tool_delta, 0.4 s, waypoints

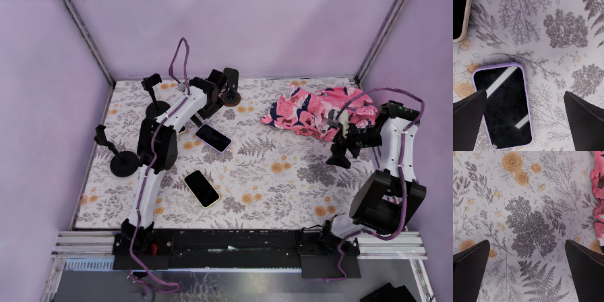R 314 771 442, -65 70 29, 39 -1 92, 86. L -111 874 669, -28 86 43, 71 -12 70, 86. Camera 955, -3 87 50, 100 3 0

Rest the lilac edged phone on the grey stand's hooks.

R500500500500500500501 L483468514517490494500
